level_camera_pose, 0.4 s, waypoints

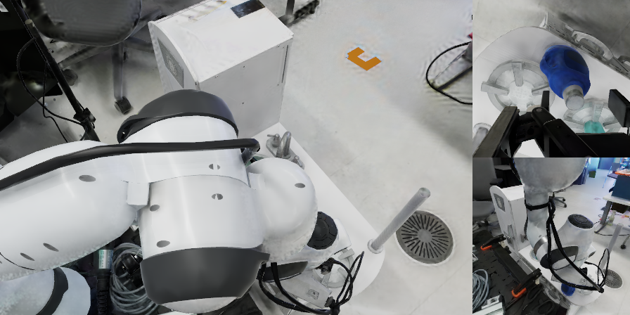R 161 985 296, 5 99 14, -91 -1 42, 66. Camera 1113, 0 86 52, 100 0 0
R540746324505599514409499542066

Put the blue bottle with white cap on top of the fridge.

R542749325506599516408500540066
